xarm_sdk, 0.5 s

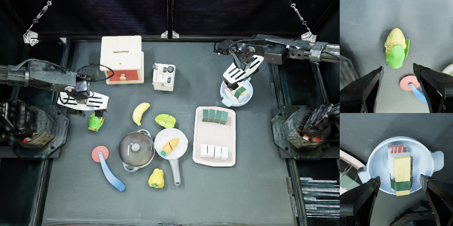R 162 -243 90, 0 0 -100, 62 -79 0, 59. L 39 270 86, 1 0 -100, -11 -99 0, 46. Camera -303 7 900, 40 -1 -92, 0 -100 1
right.set_servo_cartesian([161.9, -243.0, 90.4, 179.7, 0.0, 38.1])
right.set_gripper_position(843)
left.set_servo_cartesian([38.7, 269.7, 86.1, 180.0, -0.3, -6.1])
left.set_gripper_position(660)

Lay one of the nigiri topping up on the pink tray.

right.set_servo_cartesian([161.4, -249.3, 64.5, 179.4, 0.7, 37.4])
right.set_gripper_position(841)
left.set_servo_cartesian([38.6, 269.7, 85.9, 180.0, -0.3, -6.1])
